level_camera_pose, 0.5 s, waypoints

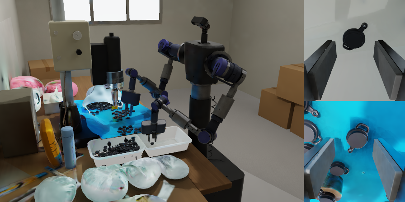R -178 802 1914, -15 97 -19, 82 1 -58, 36. L 3 892 1667, -6 94 34, -98 0 -17, 36. Camera 930, 0 34 94, 100 0 0
R455700729485597481582501442036 L501723667494594534402500483036

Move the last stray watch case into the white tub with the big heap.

R455705728485597481582501442035 L500727668494594534401500483035
